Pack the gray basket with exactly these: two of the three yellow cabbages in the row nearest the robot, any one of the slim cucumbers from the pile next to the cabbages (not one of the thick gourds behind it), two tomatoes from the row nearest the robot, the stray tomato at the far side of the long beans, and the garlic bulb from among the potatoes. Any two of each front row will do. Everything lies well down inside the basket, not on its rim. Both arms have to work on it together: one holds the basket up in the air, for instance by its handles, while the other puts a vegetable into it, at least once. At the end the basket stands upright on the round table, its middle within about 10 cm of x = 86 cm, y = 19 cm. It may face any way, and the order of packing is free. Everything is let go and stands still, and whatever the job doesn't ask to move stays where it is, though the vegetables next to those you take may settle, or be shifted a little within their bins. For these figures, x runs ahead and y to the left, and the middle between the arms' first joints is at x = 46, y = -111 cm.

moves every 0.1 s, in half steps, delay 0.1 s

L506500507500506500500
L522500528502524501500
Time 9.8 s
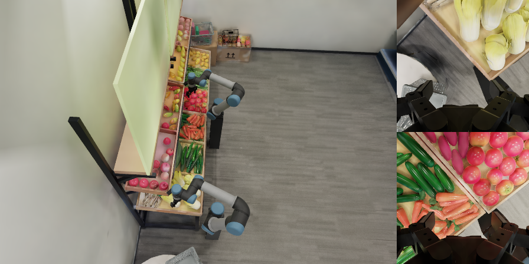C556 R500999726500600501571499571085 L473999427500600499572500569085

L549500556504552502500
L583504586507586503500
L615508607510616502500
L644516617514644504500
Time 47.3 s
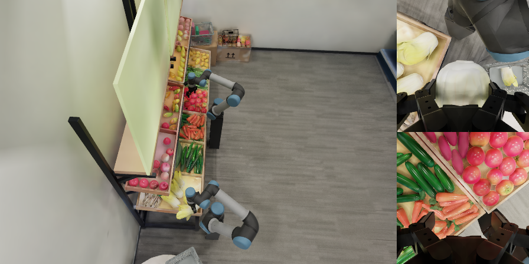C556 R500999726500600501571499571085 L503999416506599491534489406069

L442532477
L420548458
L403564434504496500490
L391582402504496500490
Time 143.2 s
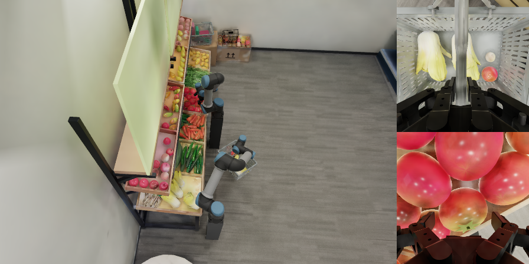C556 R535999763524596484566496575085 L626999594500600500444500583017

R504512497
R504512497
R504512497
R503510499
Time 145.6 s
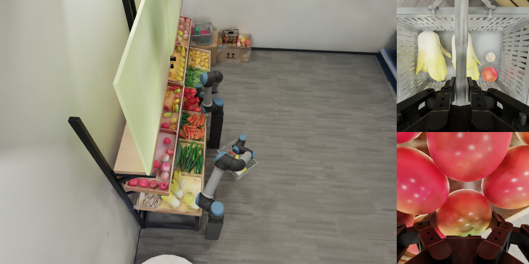C556 R537999763524596484567496574075 L626999594500600500444500583017

R500500500500500500460
R500500500500500500460
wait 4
R499476502
R498452504
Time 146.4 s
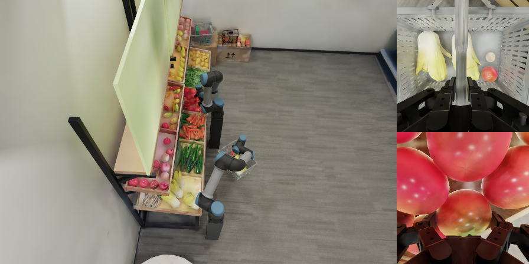C556 R537999763524596484567496574075 L626999594500600500444500583017

R497406505501498503490
R495366506502496505490
R489342481505486509490
R483330457506474511490
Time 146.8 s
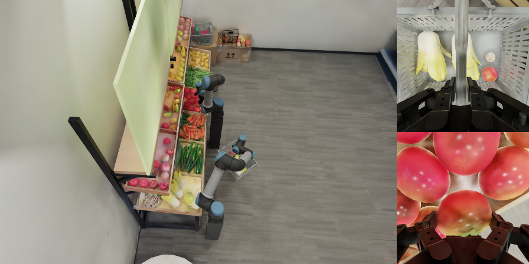C556 R536999763524596484566496575075 L626999594500600500444500583017

R486368456506476511490
R479380428509466513490
R473390408510458516490
R468390385513450519490
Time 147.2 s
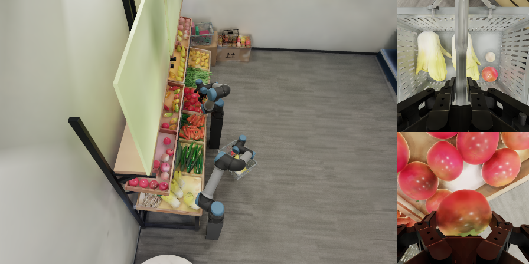C556 R535999758521597489559497581075 L626999594500600500444500583017

R464386370514444522490
R463384363513440524490
R472412392511452519490
R472410390511452519490
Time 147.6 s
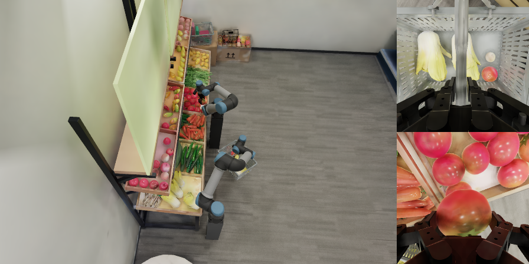C556 R530999744514599498540496592075 L626999594500600500444500583017

R471408387511450519490
R468398376512446521490
R465390364512442521490
R473412392509454518490
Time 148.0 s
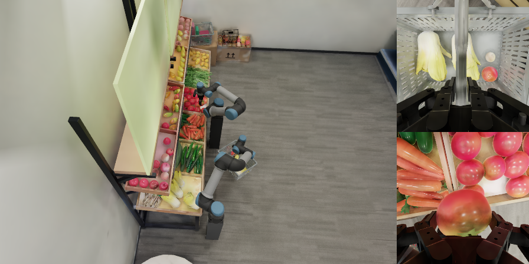C556 R527999730507600505520494598075 L626999594500600500444500583017

R472410390509452518490
R472406385510450520490
R468398375512446521490
R466390365513442524490
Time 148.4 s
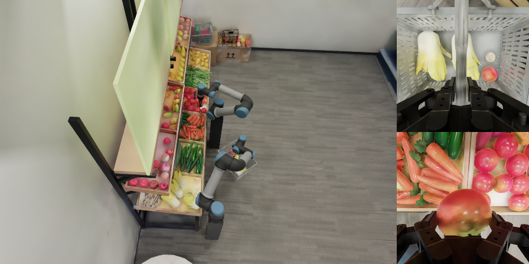C556 R523999717498600510500490600075 L626999594500600500444500583017

R473412392509454518490
R472410390509454518490
R480434420507466514490
R487454443505476509490
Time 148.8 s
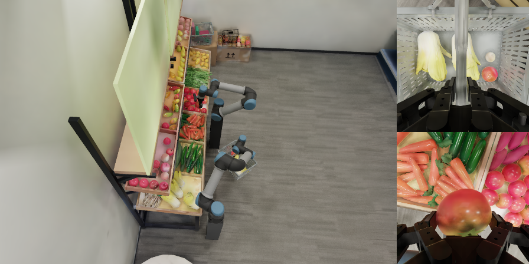C556 R520999703487598513480485597075 L626999594500600500444500583017

R492472465504486506490
R495484482501494503490
R498490490
R498494495
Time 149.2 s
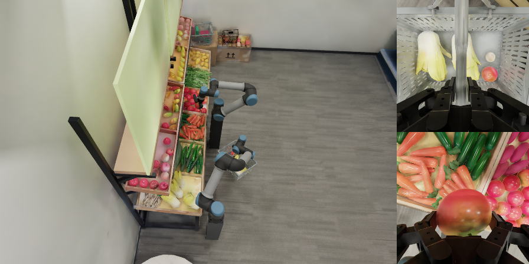C556 R518999698484598513474483595075 L626999594500600500444500583017

R499494497
hold
hold
hold
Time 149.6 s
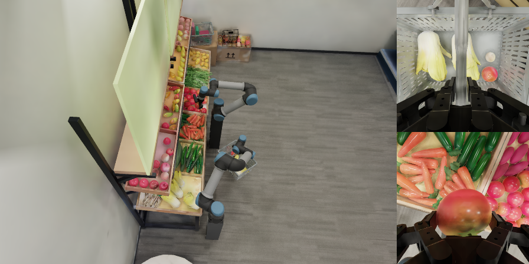C556 R518999697483598513473483595075 L626999594500600500444500583017

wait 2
R498504499500498500490
R491508491499494502490
R479516479499488502490
R467526462496480503490
R456538444496472503490
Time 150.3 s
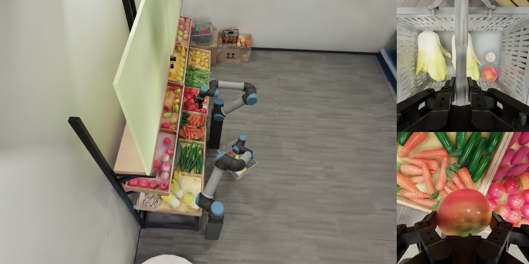C556 R517999696482598512472483594075 L626999594500600500444500583017

R445550423495464502490
R440564401494458504490
R442576380492450503490
R448590356491444505490
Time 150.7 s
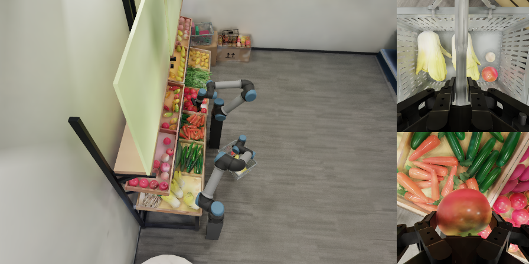C556 R511999688480598508459484590075 L626999594500600500444500583017

R460604335489436504490
R479618315489432504490
R503630300489426504490
R533640290488422503490
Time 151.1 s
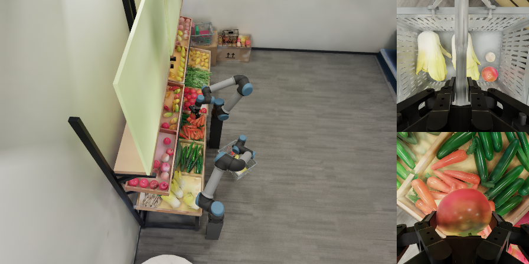C556 R505999669477597499438487578075 L626999594500600500444500583017

R565648283488420503490
R562616335490438502490
R589620339490436502490
R616624343488434501490
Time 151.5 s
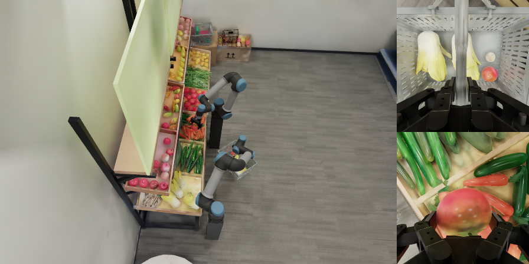C556 R509999645478597487418489556075 L626999594500600500444500583017

R649636338488426501490
R628610374490442502490
R653614382488438501490
R676616395488436501490
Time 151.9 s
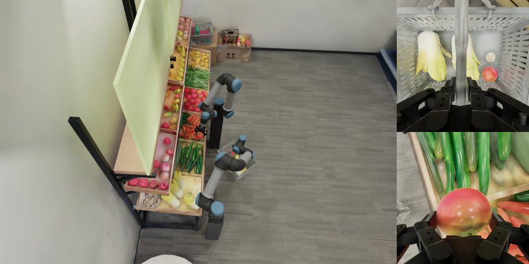C556 R523999627482596477406490532075 L626999594500600500444500583017

R706622405487428500490
R670598430489442499490
R687596446489440499490
R696594464490440498490
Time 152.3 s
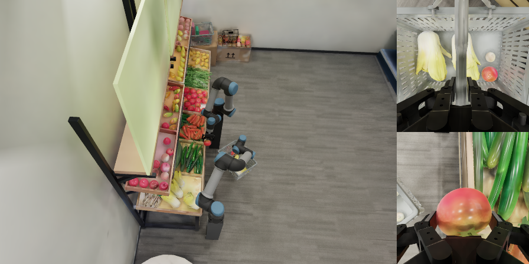C556 R544999615489594468401491507075 L626999594500600500444500583017

R714596477490436498490
R724594493490434498490
R720588511490436498490
R709578526490440498490
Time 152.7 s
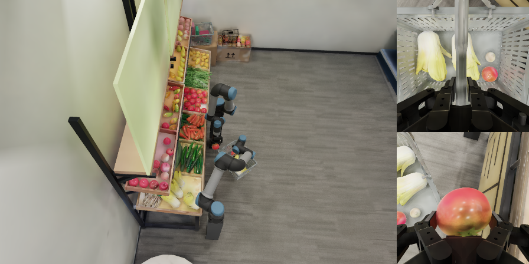C556 R568999611499593463402491482075 L626999594500600500444500583017

R691566537490444498490
R667556544492452498490
R641544544492458498490
R611534541494468499490
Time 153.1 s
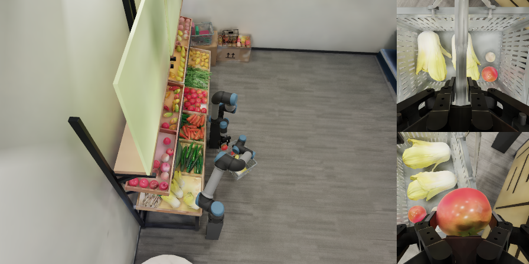C556 R591999614509591460409491460075 L626999594500600500444500583017

R579524533496476498490
R551514524498484499490
R530508516498490499490
R515504509
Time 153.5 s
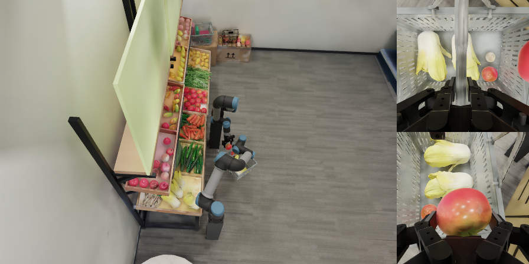C556 R601999617513590459414490450075 L626999594500600500444500583017

R508502506
R506502505
R505500504
R505500504
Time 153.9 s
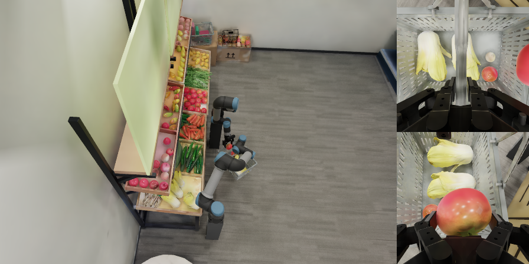C556 R602999618514590459414490449075 L626999594500600500444500583017

hold
hold
hold
hold
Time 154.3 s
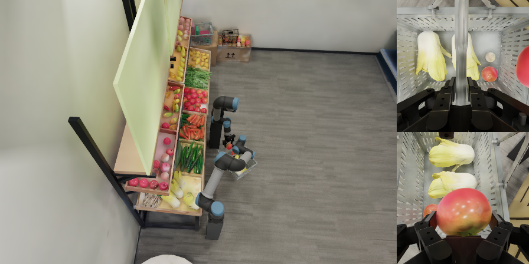C556 R603999618514590459415490449075 L626999594500600500444500583017

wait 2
R495512496503500504490
R489544486507496514490
R480590473515492529490
R472642460521486545490
R469688454527478559490
R468718456530474572490
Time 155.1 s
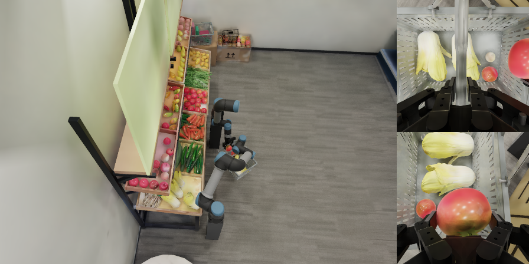C556 R601999616506593464417485446075 L626999594500600500444500583017

R471732462530470576490
R477724474528468577490
R484696486523470568490
R489650495518476555490
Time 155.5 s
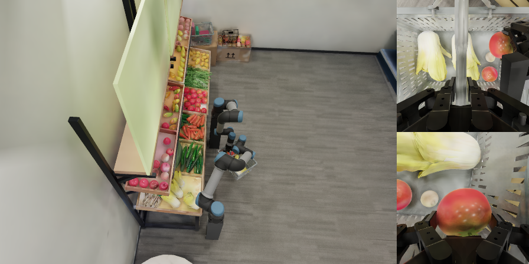C556 R597999611481595475432469434075 L626999594500600500444500583017

R494598499512484536490
R496558500507490523490
R498530499503494512490
R498514499502496505490
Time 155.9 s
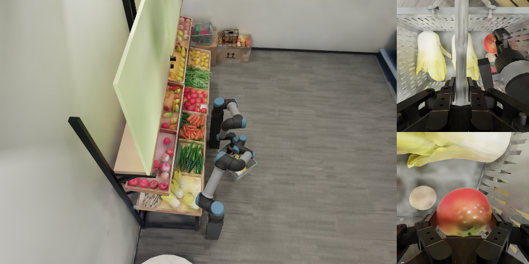C556 R596999611466592479443462427075 L626999594500600500444500583017

R498508499
R498504499
hold
hold
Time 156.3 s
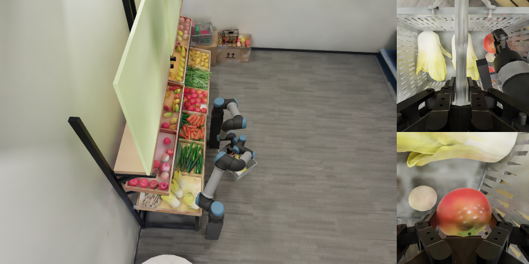C556 R596999611465591479445462426075 L626999594500600500444500583017

R498500499500502500514
R500498500500502500510
R500498500500502500510
R500498500500502500510
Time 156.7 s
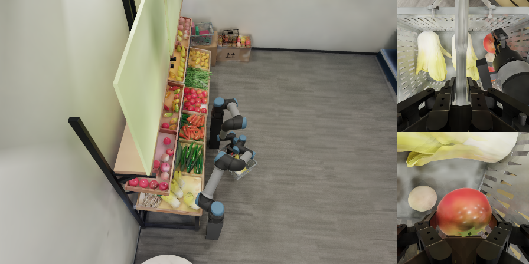C556 R596999611465591479445462426075 L626999594500600500444500583017

R501498498500500500510
hold
hold
R501498498
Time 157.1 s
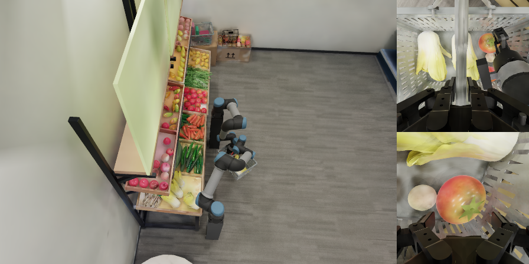C556 R596999611465591479445462426085 L626999594500600500444500583017

hold
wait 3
R508478506498500499500
R516456514496502498500
R520414523493506486500
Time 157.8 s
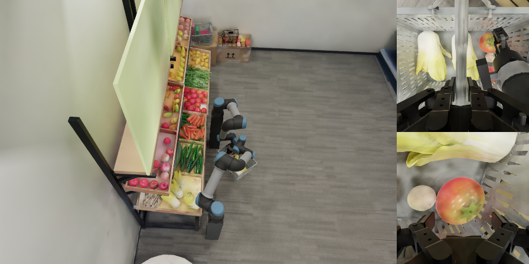C556 R597999611465591479445461426085 L626999594500600500444500583017

R525378532491510476500
R520358532489516462500
R514348531487520452500
R508346530486522445500
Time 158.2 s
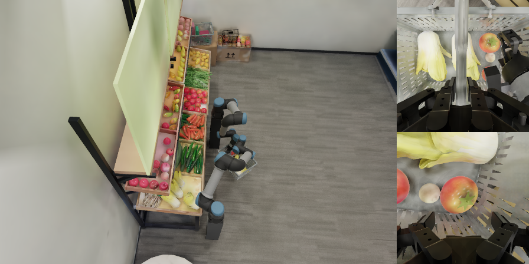C556 R599999613472593477439464429085 L626999594500600500444500583017

R502346528486524440500
R498346528487526439500
R496344527487526439500
R482342534489534444500
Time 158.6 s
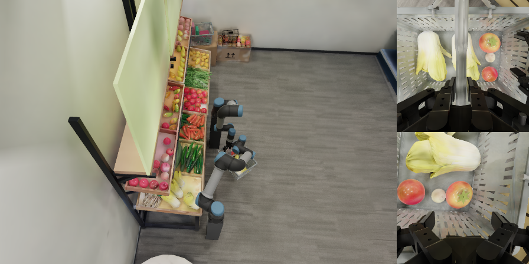C556 R600999616492596473426476437085 L626999594500600500444500583017

R468338540493540448500
R444344549501550461500
R425352555507556472500
R409362561513562482500
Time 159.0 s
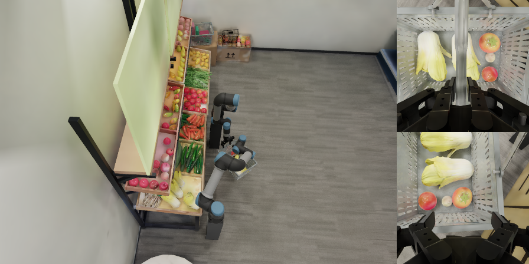C556 R596999620508595469414492450085 L626999594500600500444500583017

R401370564517564488500
R395374568519566493500
R392376571520566494500
R387376580518566495500
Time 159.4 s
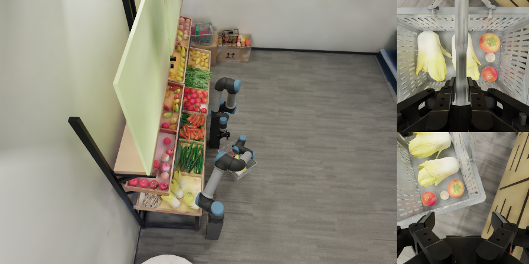C556 R585999627506596473403499474085 L626999594500600500444500583017

R415408564512550497500
R412406569508550497500
R411404577504550497500
R401396588501554498500
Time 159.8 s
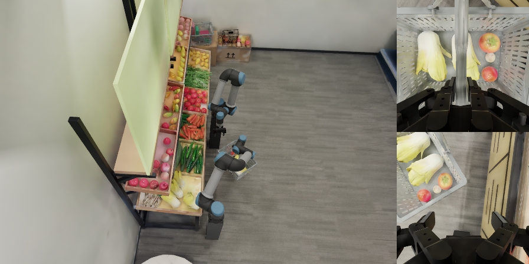C556 R573999635502597477400501497085 L626999594500600500444500583017

R392388597498556499500
R417412578498544499500
R417410582496544500500
R413408585494546499500
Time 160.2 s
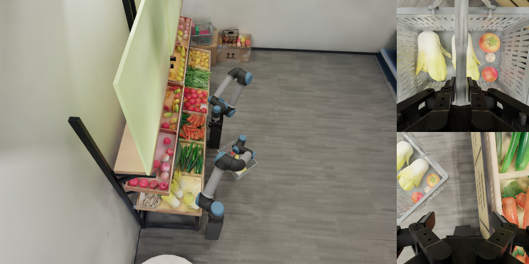C556 R561999645497597477402502518085 L626999594500600500444500583017

R403398594494550499500
R395388601494554499500
R420412580496542500500
R420410581494544499500
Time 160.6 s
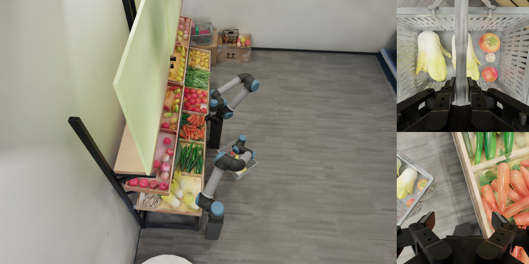C556 R549999655493597476407502537085 L626999594500600500444500583017

R416406584494546499500
R406396593494550499500
R423416574494540499500
R447440552496528500500
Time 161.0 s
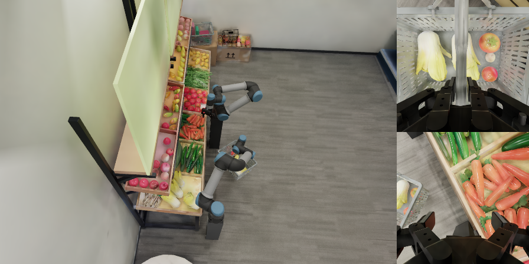C556 R539999665488596475416503554085 L626999594500600500444500583017

R470466530498518499500
R486484516498510499500
R494492508
R496496503
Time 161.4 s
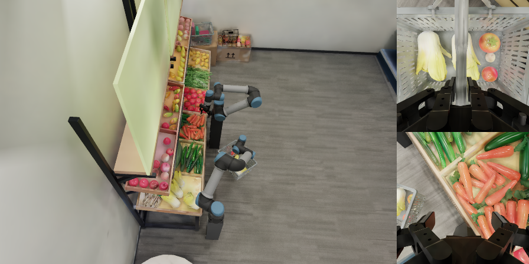C556 R534999670485596475421504561085 L626999594500600500444500583017

hold
hold
hold
hold
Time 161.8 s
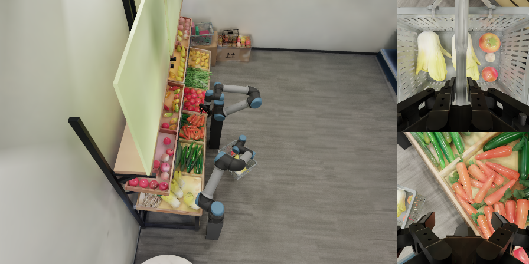C556 R534999671485596475422504562085 L626999594500600500444500583017

hold
R496504505
R478508514503506499500
R453514535504514495500
R423522561506526492500
R395534592508538488500
R373546628509550485500
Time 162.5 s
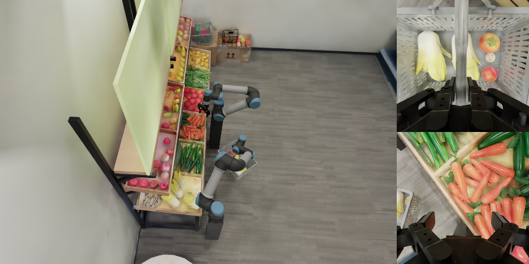C556 R529999674486596477425505566085 L626999594500600500444500583017

R362558667511560481500
R362570705510568478500
R398558669509554482500
R412570695508558479500
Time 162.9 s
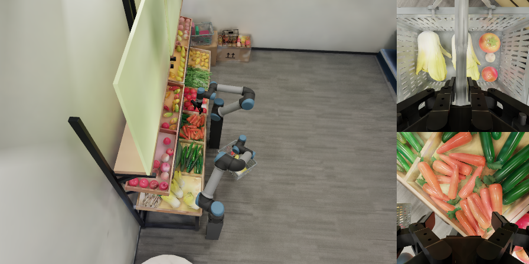C556 R512999692488598484443506582085 L626999594500600500444500583017

R431580722505562476500
R451596760504570473500
R470580714501558478500
R497592731499562478500
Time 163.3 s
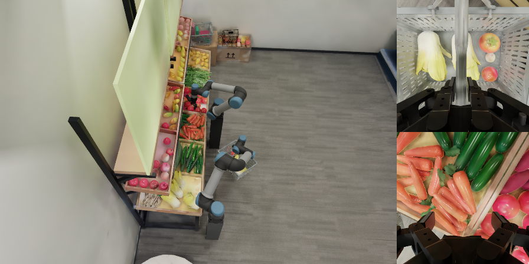C556 R502999717494599489466509594085 L626999594500600500444500583017

R529600739496566476500
R532582690496552480500
R559594703495556478500
R586602702493560477500
